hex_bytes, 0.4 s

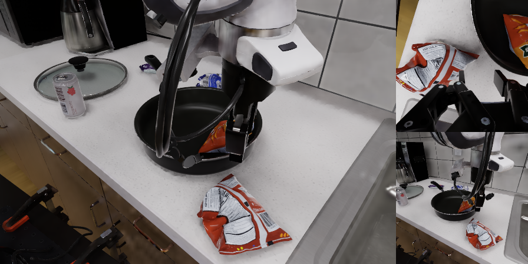R 68 311 375, -1 100 9, 30 -8 95, 47. Camera 423, 0 60 80, 100 0 0

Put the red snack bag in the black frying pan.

7AC6E07E887D7CEB6F793
